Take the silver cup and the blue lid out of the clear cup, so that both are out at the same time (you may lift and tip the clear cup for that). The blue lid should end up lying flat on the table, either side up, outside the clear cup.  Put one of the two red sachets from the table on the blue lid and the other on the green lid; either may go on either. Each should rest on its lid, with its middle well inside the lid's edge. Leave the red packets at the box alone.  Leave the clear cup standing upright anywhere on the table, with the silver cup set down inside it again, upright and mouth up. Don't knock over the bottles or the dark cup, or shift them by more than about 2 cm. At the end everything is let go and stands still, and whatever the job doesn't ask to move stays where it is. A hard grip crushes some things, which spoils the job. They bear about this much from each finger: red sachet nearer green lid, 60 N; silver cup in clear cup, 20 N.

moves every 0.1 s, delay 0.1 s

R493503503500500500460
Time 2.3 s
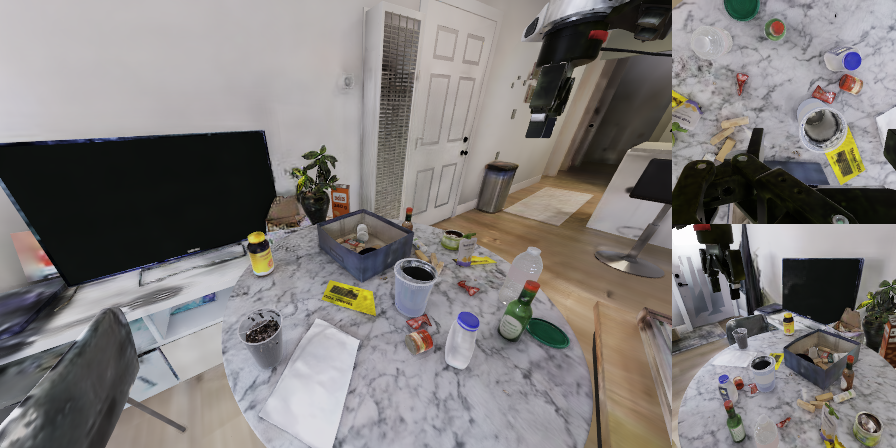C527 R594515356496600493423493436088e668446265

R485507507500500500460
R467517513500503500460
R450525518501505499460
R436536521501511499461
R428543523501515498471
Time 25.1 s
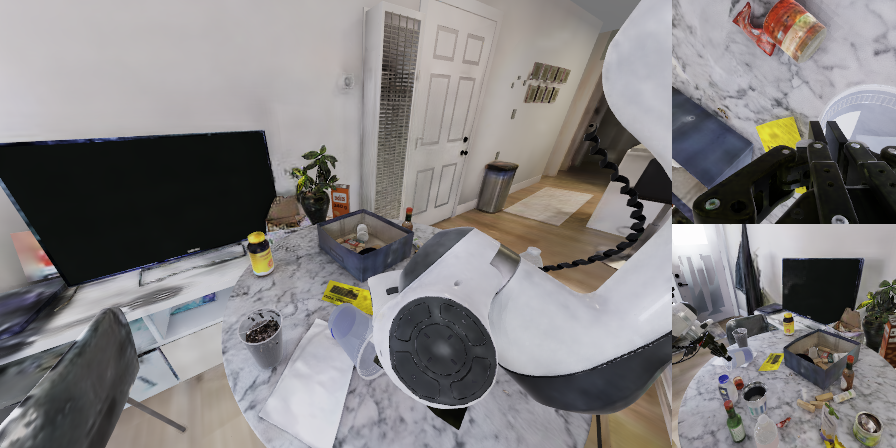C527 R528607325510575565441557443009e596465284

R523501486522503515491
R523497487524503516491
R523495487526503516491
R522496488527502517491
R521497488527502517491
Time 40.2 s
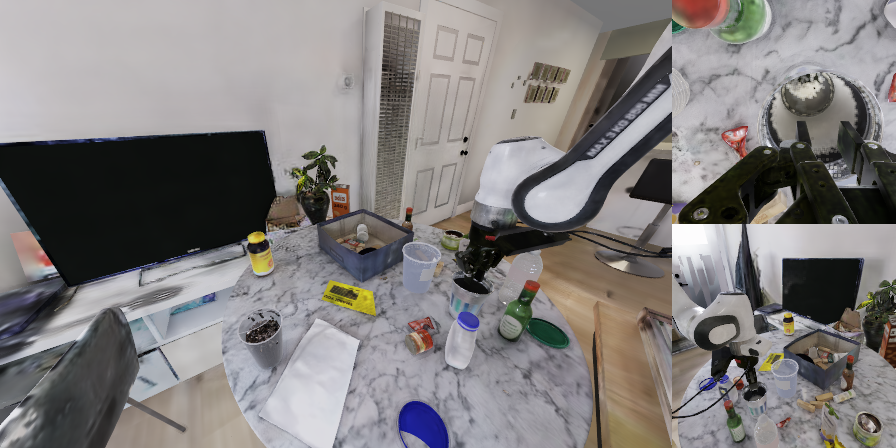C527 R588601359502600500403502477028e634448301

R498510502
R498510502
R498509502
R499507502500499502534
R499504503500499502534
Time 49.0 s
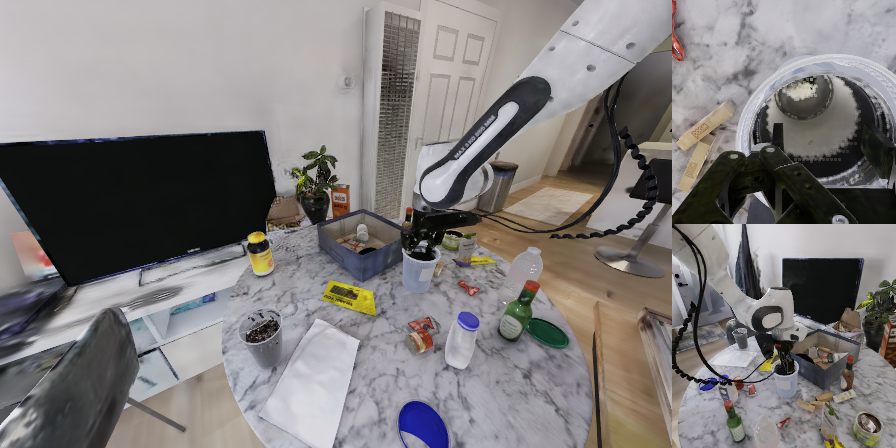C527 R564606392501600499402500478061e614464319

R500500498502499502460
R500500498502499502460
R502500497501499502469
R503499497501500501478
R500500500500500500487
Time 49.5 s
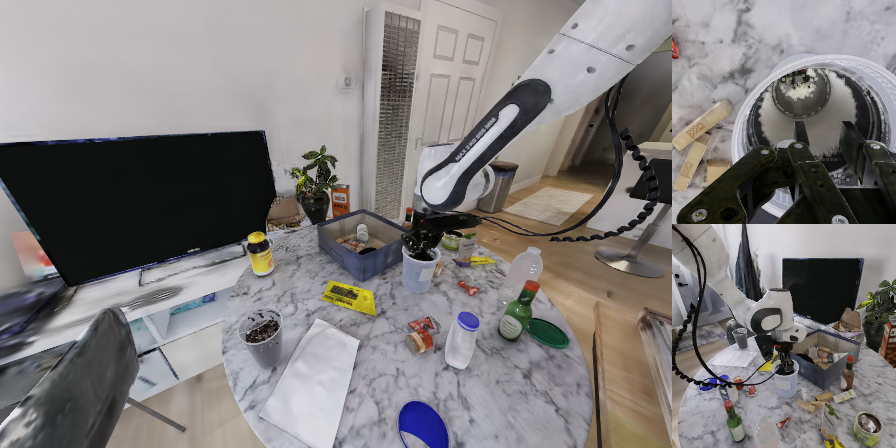C527 R563607392499600500403499477026e614464319

R500500500
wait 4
R502492498
R505486494
R505468493
R507451492
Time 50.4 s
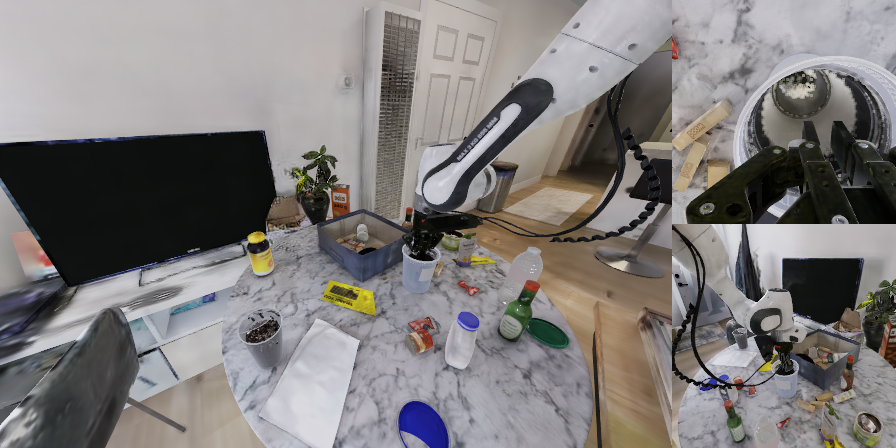C527 R563606392498600501403498478018e615463318

R505444491499503499500
R504442491499507498500
R501455482499520498540
R497469473499531497540
R495484463499540497540
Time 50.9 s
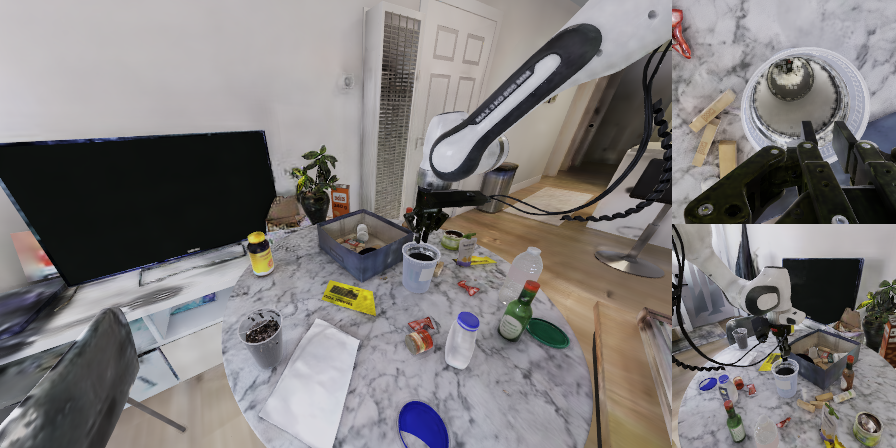C527 R562588390496600501401496487025e622456311

R494493458498545497540
R495499457498547497536
R496501458499549497527
R496503460500549497518
R495505461500549498509
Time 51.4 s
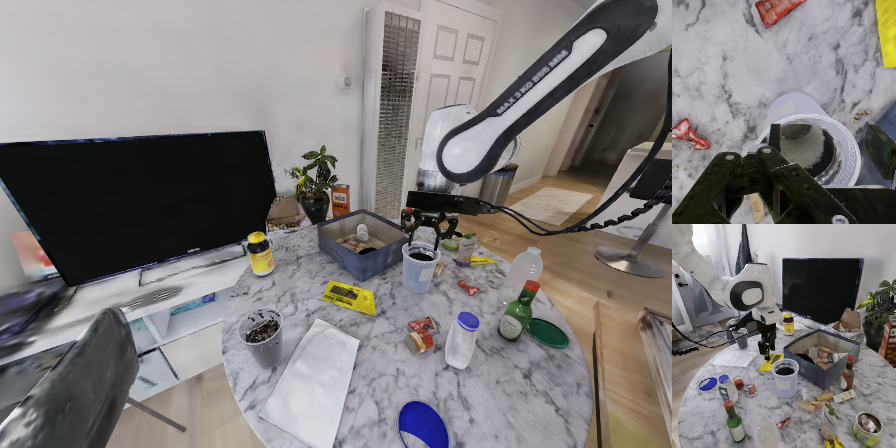C527 R558586376498600499409499542069e624452305

R494510463501549498500
R493514464501549498500
R492521467501548498500
R490528469501546499500
R491544479502536499500
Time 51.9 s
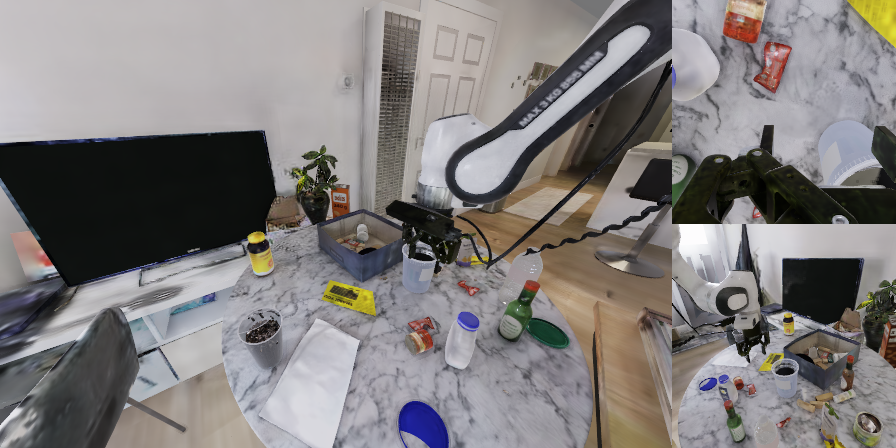C527 R554591361499600499449501586074e622452301

R493560488501526499500
R497570495501516499500
R500574499501510499500
R502561498501506499500
R504547497500504499500
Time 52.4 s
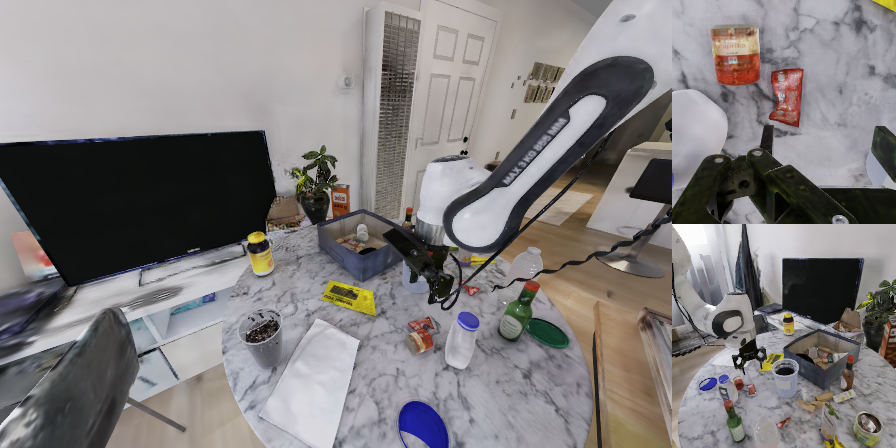C527 R554611355500600500472500596074e612458304

R501527500500503499500
R498512502
R495504504
R494501504
R494501504
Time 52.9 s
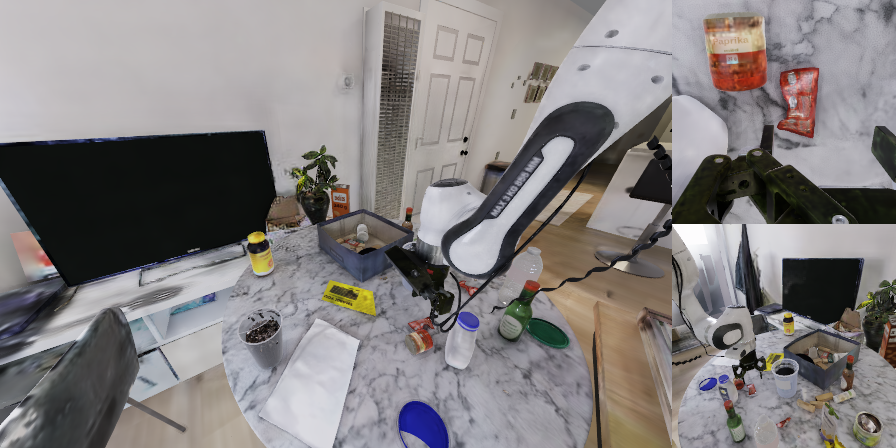C527 R556620354501600500473500596074e606463306

R494501504
R495502503
R497503502
R499504501
R500503500
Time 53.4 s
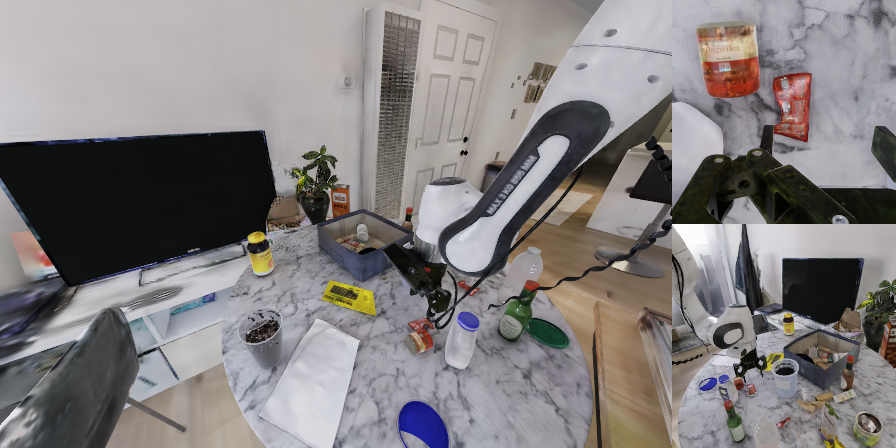C527 R554619355500600500475500597074e605463307

R500502500
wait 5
R501502498
R501505498
R501506498500499500500
R500509498
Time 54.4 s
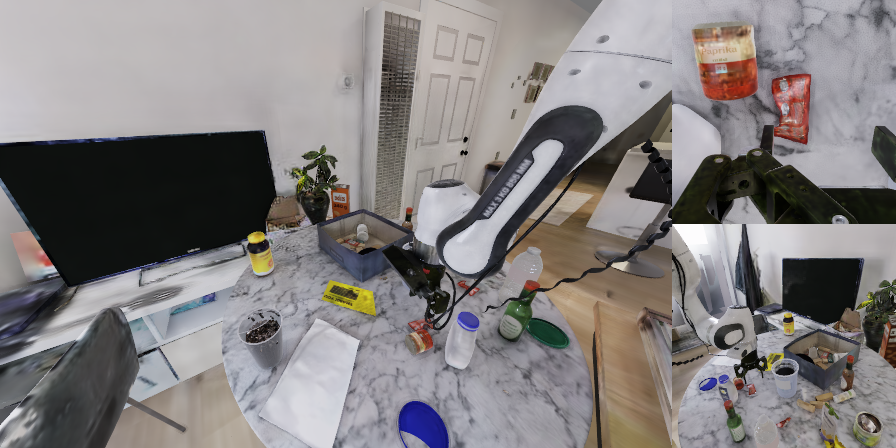C527 R554621355501600500475500597074e604464307

R499510498
R498510499
R498510500
R498511502501498502500
R498510502501498502500
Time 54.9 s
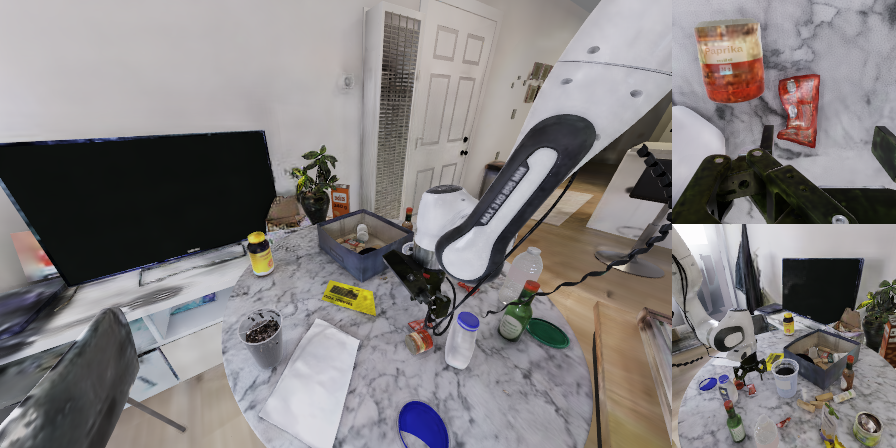C527 R555623353502600499475501597074e603466307

R498511503501498502500
R498511503
R498510504
R498510504
R498510504
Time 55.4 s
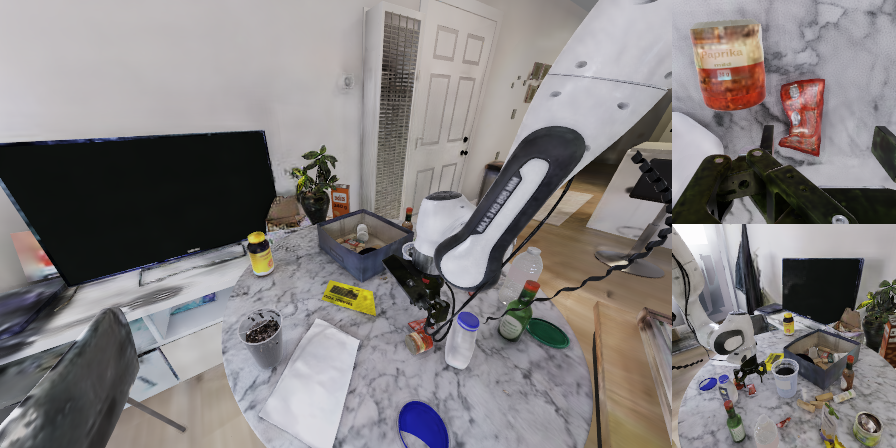C527 R555627353502600500475501597074e601468309

R498510504
R498510504
R498511504
R498510504
R498510504
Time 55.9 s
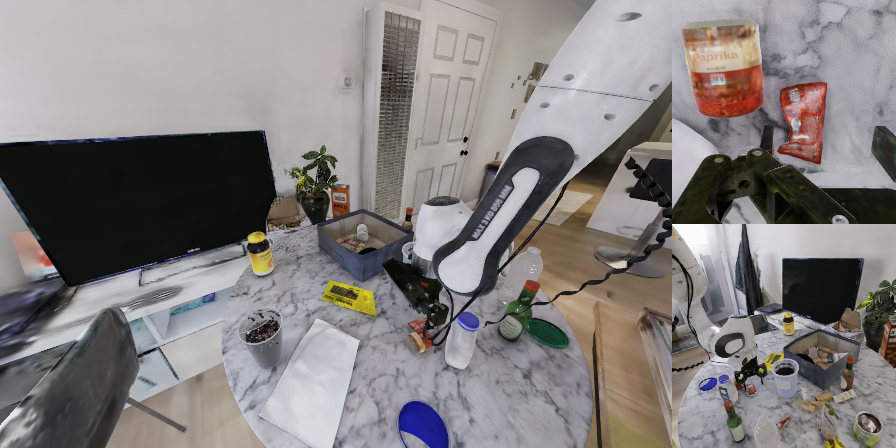C527 R555630353502600500475501597074e599470310

R498511504
R498510503
R498510503
R498511503
R498510504
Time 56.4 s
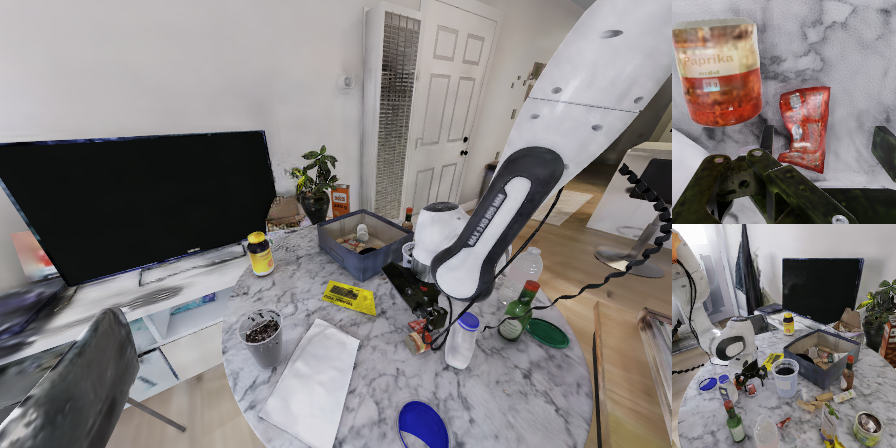C527 R555633353502600500475501597074e598472311

R498510504
R498511504
R498510503
R500500500500500500500
hold
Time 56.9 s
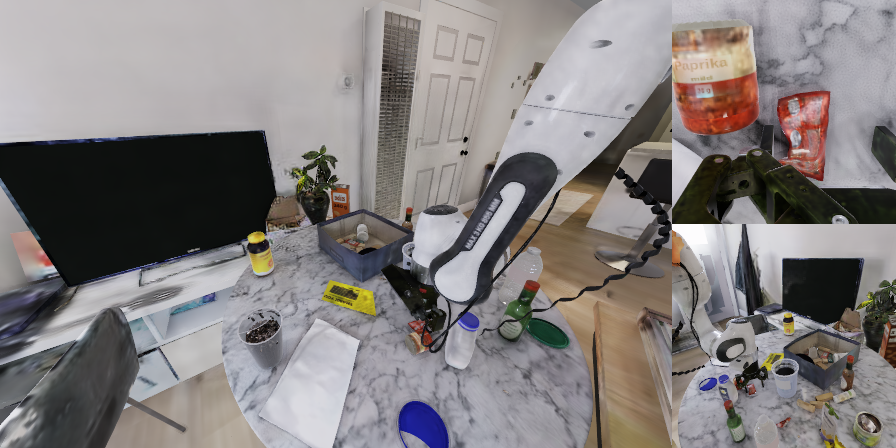C527 R554634353501600500475501597074e597473312

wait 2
R500499501
R499498503
R498499508
R497499513
R496500518
R496501521
R496502522
R496502522
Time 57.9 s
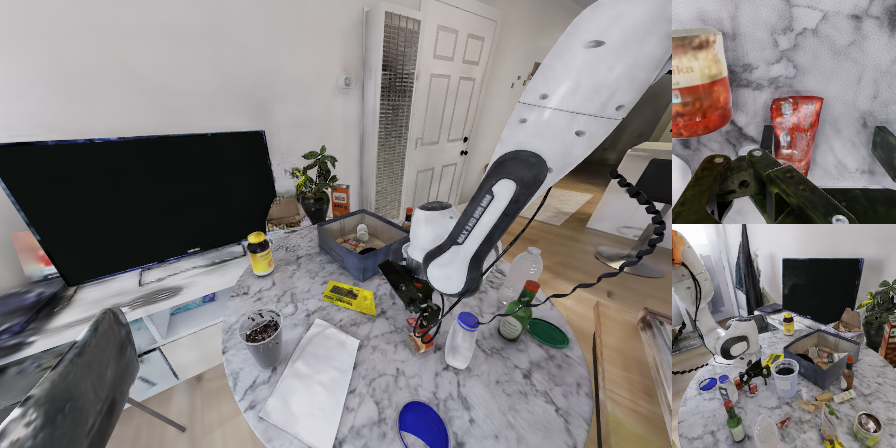C527 R553633358501600500476500597074e597474312

R498502517
R500502511
R501497501
R501492494
R500490490499498500481
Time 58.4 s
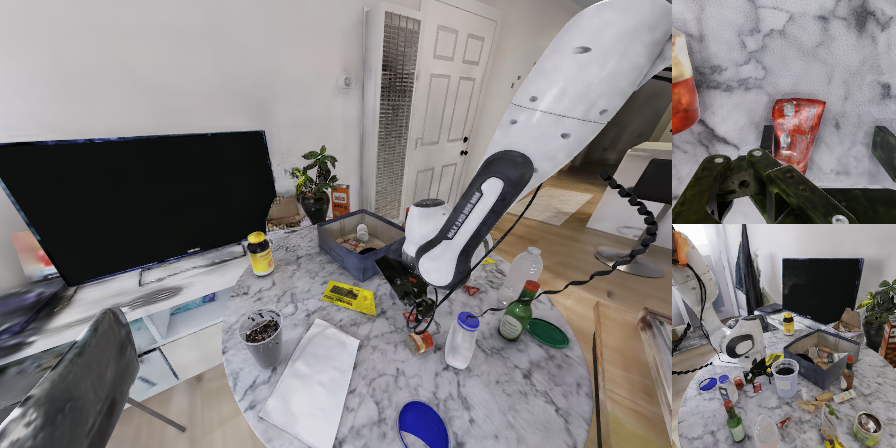C527 R551633362501600500477500597074e596475313

R499489488500498500481
R499488488500499500484
R500488487500499500494
R502488487
R504488487
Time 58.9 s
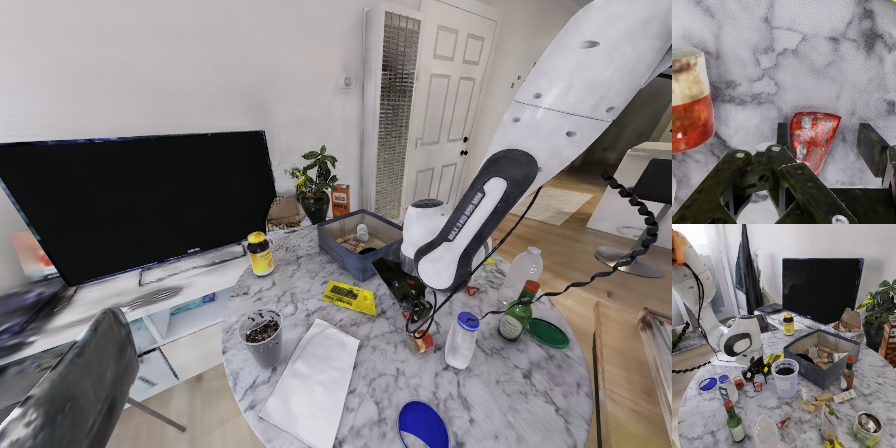C527 R548632359501600500474500597056e596475312

R505488490
R506489492
R507490494
R508490495
R509491495
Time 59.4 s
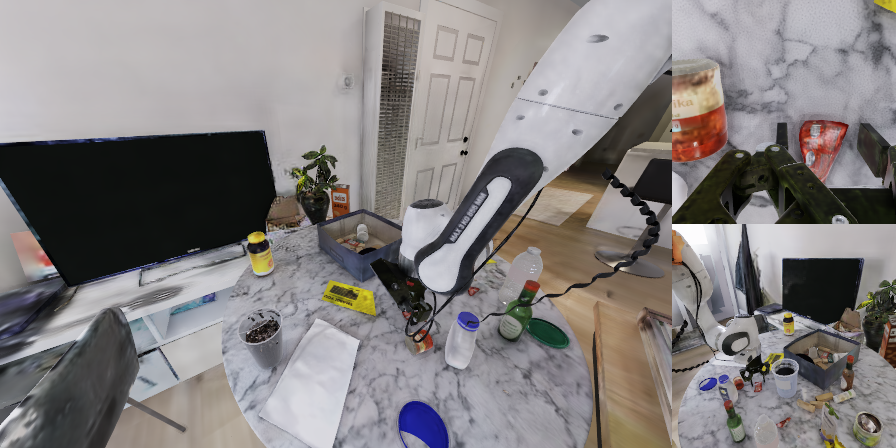C527 R548632357501600500474500597056e596474311

R507491496
R505493497
R502496498
hold
hold
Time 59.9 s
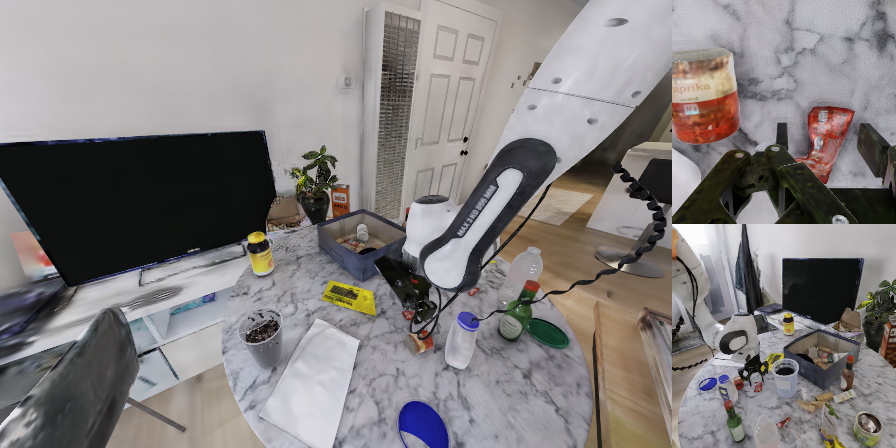C527 R550629356501600500475500597056e597472310

R500502501
R500502502
R499502502
R499502502
R499502502
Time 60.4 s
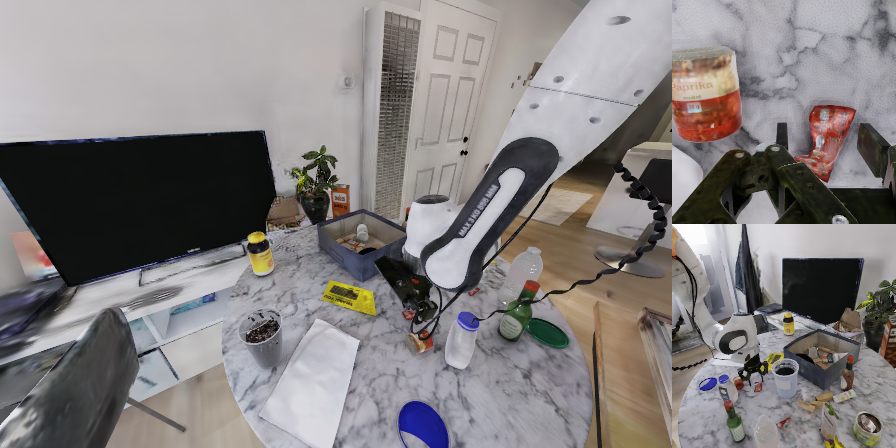C527 R550629356501600500475500597056e598471309

R499502502
R499502501
R499502501
R499502501
R499502501
R499502501
R499502501
R499502501
R498502501
R498502502
R498501502
R498501501
hold
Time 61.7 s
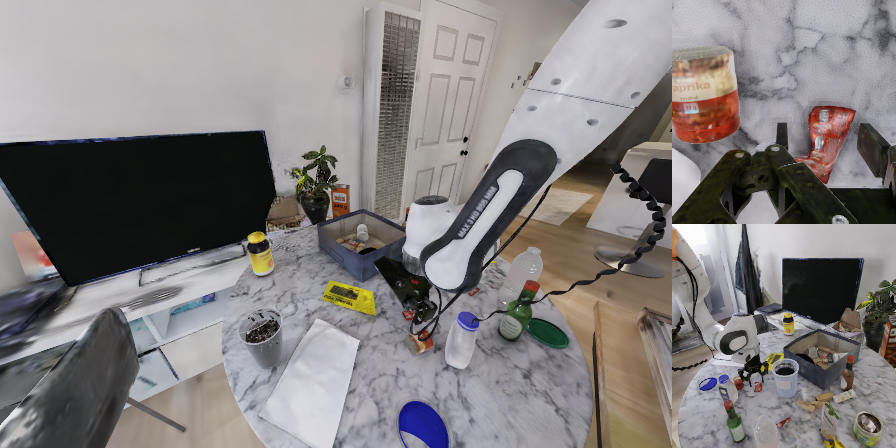C527 R550630356501600500475500597056e597472310

hold
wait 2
R499502502500506500500
R499504504500511501500
R498506506499515501500
R498505505499512501500
